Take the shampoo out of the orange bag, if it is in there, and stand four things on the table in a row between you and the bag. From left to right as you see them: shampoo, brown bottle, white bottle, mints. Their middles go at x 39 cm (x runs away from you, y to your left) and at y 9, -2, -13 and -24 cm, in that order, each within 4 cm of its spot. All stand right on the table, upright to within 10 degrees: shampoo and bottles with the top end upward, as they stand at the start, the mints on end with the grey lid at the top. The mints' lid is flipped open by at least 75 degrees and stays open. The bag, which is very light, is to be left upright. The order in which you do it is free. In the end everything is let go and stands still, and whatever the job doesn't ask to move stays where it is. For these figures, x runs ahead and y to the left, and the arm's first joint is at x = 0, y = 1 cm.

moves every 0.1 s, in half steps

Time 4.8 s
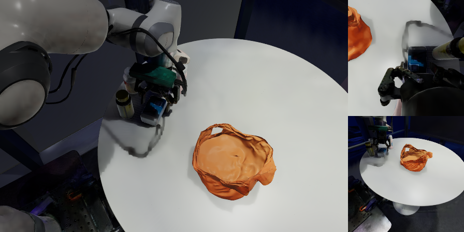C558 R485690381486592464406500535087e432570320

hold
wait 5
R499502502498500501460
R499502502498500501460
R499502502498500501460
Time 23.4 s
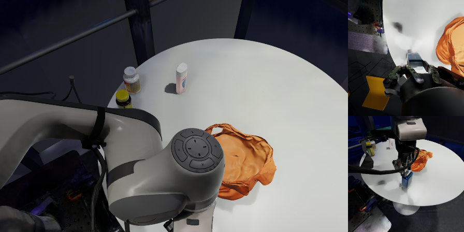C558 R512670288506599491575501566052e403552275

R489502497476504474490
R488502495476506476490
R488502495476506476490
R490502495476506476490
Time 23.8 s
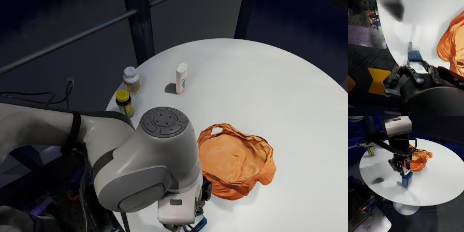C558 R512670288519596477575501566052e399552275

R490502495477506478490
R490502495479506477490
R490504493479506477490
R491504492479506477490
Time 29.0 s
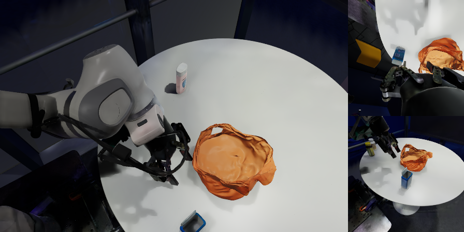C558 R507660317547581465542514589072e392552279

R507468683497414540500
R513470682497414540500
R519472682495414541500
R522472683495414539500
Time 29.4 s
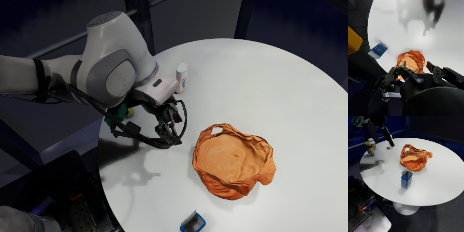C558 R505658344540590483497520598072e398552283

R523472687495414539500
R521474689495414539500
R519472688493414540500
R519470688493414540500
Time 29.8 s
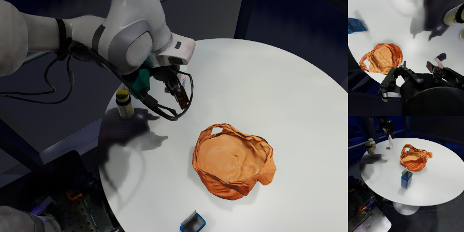C558 R505657371527596496453517587072e409554294

R517472682493416540500
R516472679495416539500
R516480656495426535500
R516484635496434530500
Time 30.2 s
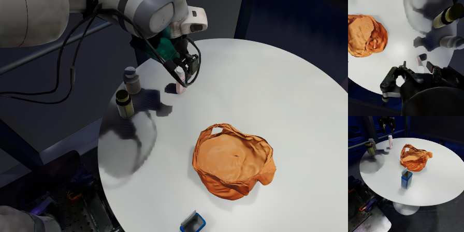C558 R505658394510600499422508562072e421560308

R518488597498448523500
R515488566499460519500
R513480538501476512500
R512470521502486508500
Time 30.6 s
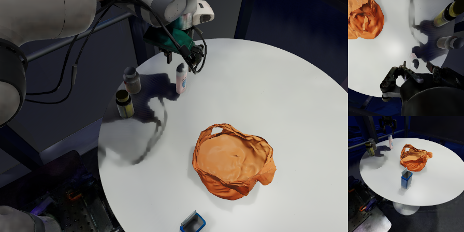C558 R506662403502600498411503546072e428566316

R510462512504492505500
R506460507504494505500
R503460503506496505500
R503462503506496505500
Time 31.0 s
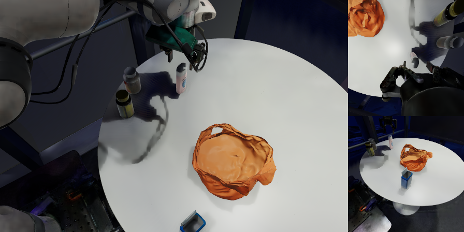C558 R507660405501600499411501545072e429567317

R502466501
R502476499
R497486497
R495494497
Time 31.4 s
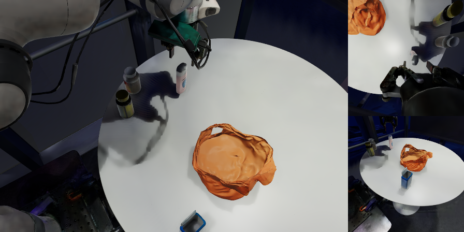C558 R508657405500600501410499544072e430567316

R495500497
R495502497
R496502495
R498502494
R498502494
R498502494
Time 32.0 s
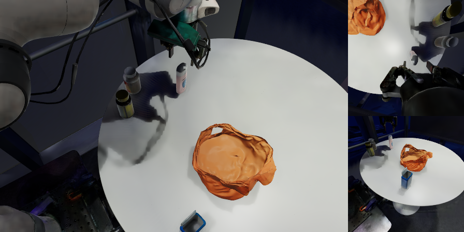C558 R507657405499600501410499543072e429567316

R499502496
hold
hold
hold
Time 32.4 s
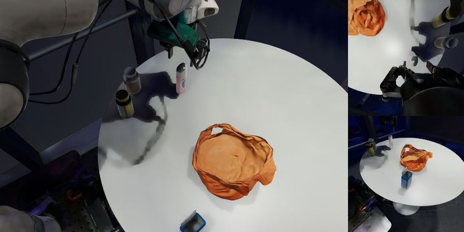C558 R507657404499600500410499543072e429566316

hold
hold
hold
R503516503499504498489
R502530508499508498489
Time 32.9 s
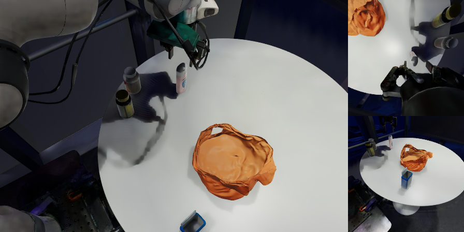C558 R507657404499600500410499544065e429567316

R503564510499510498493
R503592512499514498500
R504604513499512498500
R504606513499508498500
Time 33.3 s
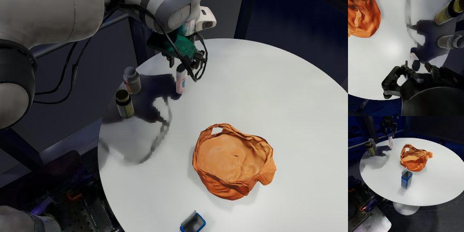C558 R507668404499600501412499547061e430568317

R504582513
R504558513
R504532513
R504514513
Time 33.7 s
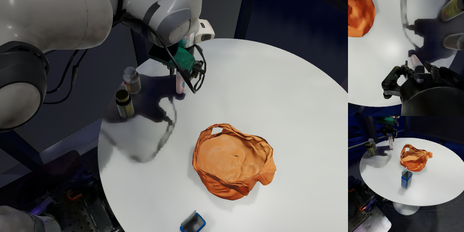C558 R507676404499600501412499547061e432570319

R504506513
R504506513
R503506512
R503506512
R503506512
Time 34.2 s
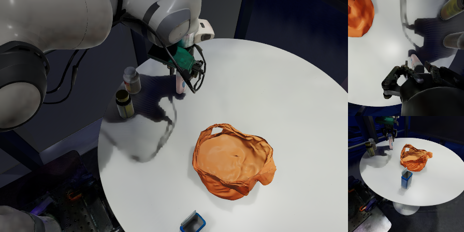C558 R506677405499600501412499548061e432570319

R505506509
R506504505
R509502502
R509500502
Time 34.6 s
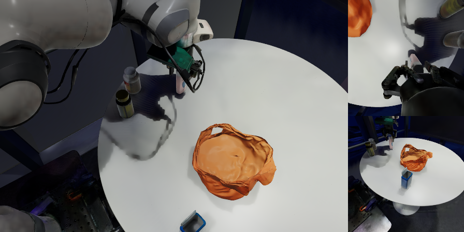C558 R506677406500600501413499549061e432570320

R508498500
R504498501
hold
hold
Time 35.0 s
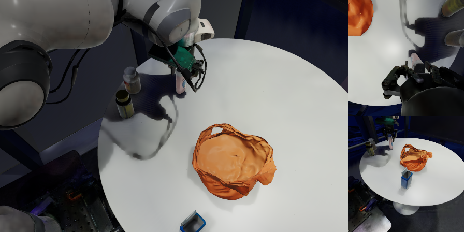C558 R507677406500600501413500549061e433571320

hold
R497500497
R497500497
R497500497
R497500497
R497500497
R497500497
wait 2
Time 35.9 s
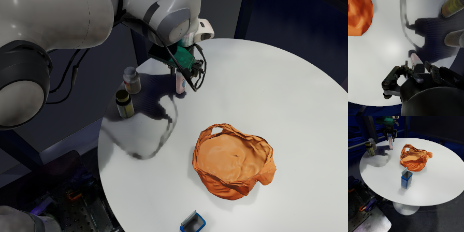C558 R507677406500600500413500549061e433571321

hold
hold
R500498500500500500460
R500498500500500500460
R500498500500500500460
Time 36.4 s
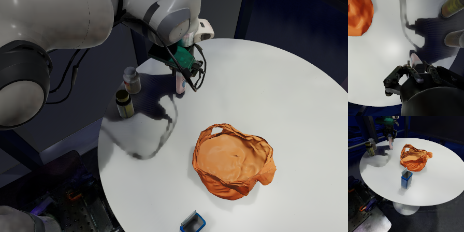C558 R507677406500600500413500549044e433571321

R500498500500500500460
R500498500500500500461
R500498500500500500468
R500498500500500500468
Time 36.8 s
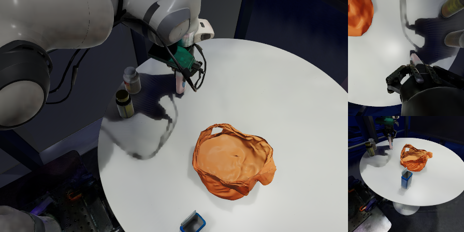C558 R507677406500600500413500549031e433571320

R500498500500500500468
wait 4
R500482500
R500466500
R481448478
R463434452
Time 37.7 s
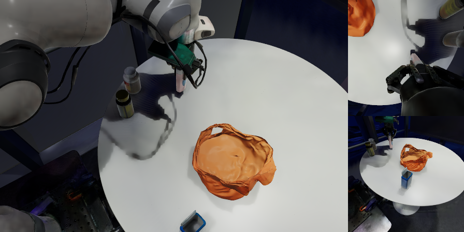C558 R507674405500600500413500549031e431569319

R431444412
R404458376
R384478350500498500490
R376492338
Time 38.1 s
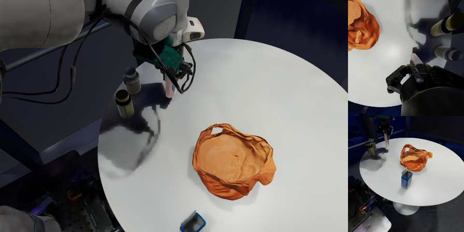C558 R496668392499600497413500549031e422561309

R376500336506496498490
R376502336508494498490
R379504341510494497490
R381506349510494497490
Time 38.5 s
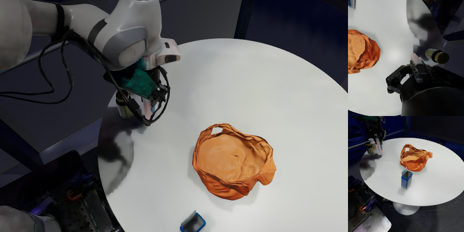C558 R480668370499600495413501549031e407554294

R395512368512494497490
R409516387512494497490
R436526423512494497490
R459534452512494499490
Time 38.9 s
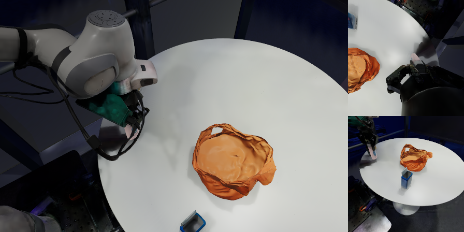C558 R468670355499600495412502548031e395552281

R479538477512494499490
R491538490512496499490
R498532499510496499490
R501528502511496501490
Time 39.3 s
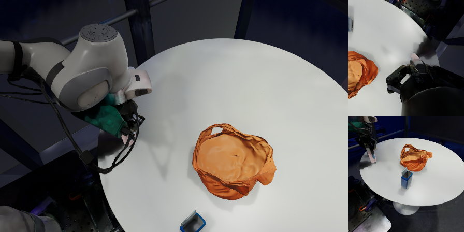C558 R466675352501600496412502547031e393552279

R503520503509496502490
R504516505509496502490
R504512505509496502490
R504510505509496502490
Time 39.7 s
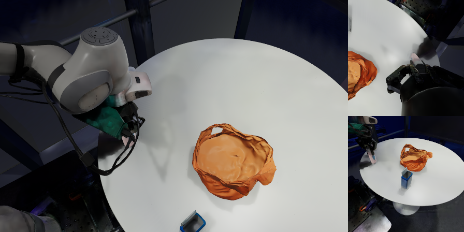C558 R466676352500600496412502547031e394552280

R504508505509498502490
R504508505509498502490
R503506503506498500490
R502504499
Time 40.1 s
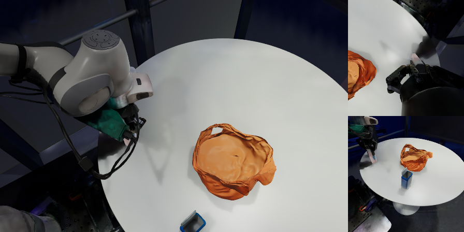C558 R466677353500600499412500547031e394552280

R500502500
hold
hold
hold
hold
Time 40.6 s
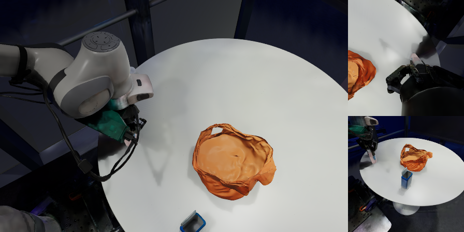C558 R466677353500600500411500546031e394552280

R498498501500500500540
R498496501500500500540
R498482501500500500540
R498470501500500500538
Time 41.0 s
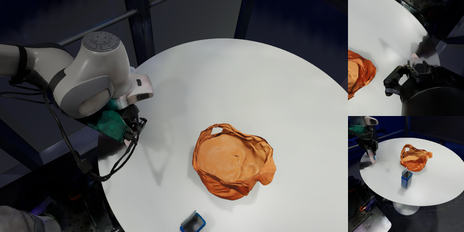C558 R467677353500600500411500546053e393552279

R497434505500500500529
R493404506498500501520
R485394548499504502511
R476396588499506502500
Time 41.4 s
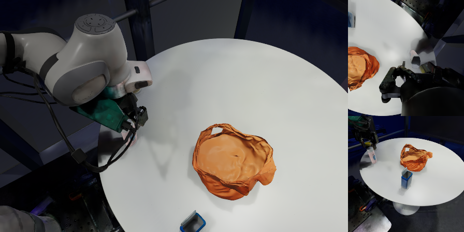C558 R467666356501600502411500546078e390552277

R467422616497510503500
R464450629495512504500
R469478617493512504500
R478500602493512506500
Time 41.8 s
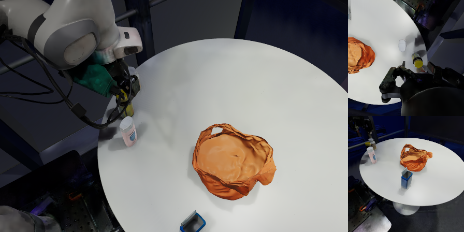C558 R462656373503600503412501548078e391552280

R487514570492512507500
R493522548492510507500
R497518526493510506500
R498512515495508504500
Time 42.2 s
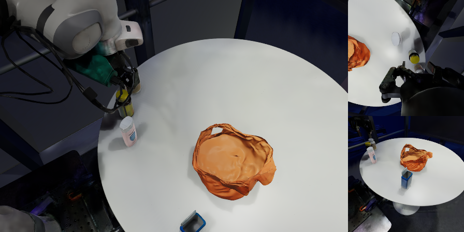C558 R461658379501600502413500549078e395552285

R497504511495508504500
R496500509496506501500
R496500507496506501500
R496502507496506501500
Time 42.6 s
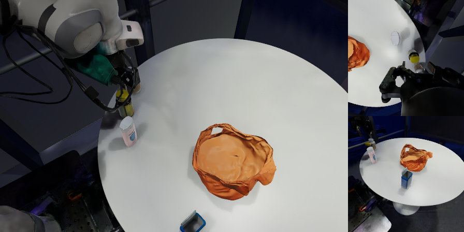C558 R461658380501600502414500550078e396552286

R495502506494506502500
R497502503494504502500
hold
R505500496
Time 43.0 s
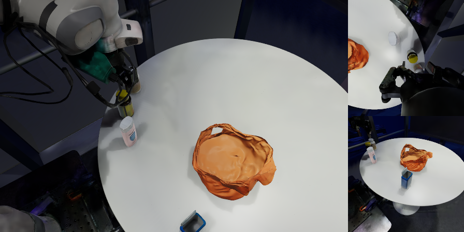C558 R460659381499600500415499552078e397552287

R507500494
R507500494
R505498494
hold
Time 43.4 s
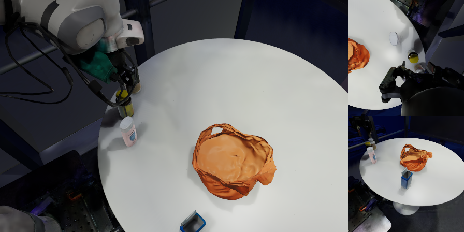C558 R461659381500600500415500552078e397552288

hold
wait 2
R499514496
R498530494
R500564492
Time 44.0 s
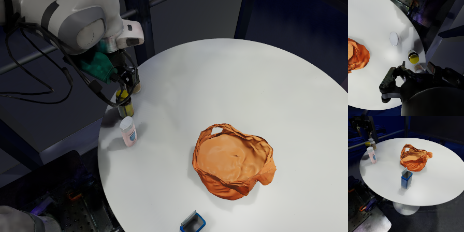C558 R460660380500600499415500552078e398552288

R500596492
R503608495
R502608499
R502584501
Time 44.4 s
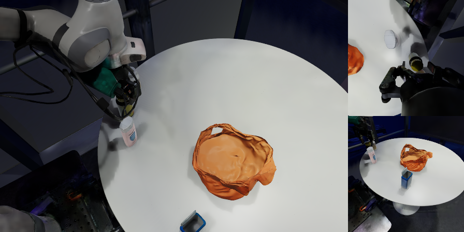C558 R460673379499600498415500552078e401553292

R501560504
R501536504
R501518502505500496500
R501510502505500496500
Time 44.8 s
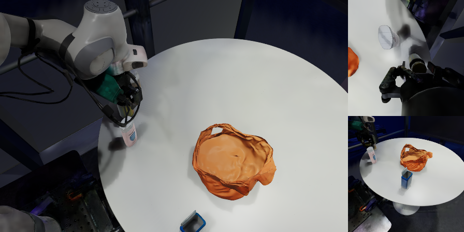C558 R461678379499600498415500552078e404553295

R500506500505500496500
R500506500
R500506500
R498506499
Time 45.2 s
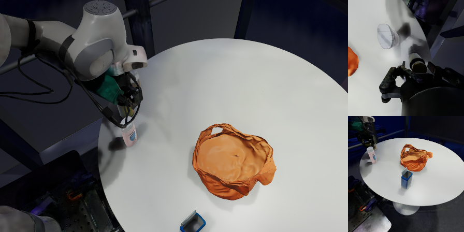C558 R461679380500600499415500552078e404553295

R497502497
hold
R498496499
R498494499
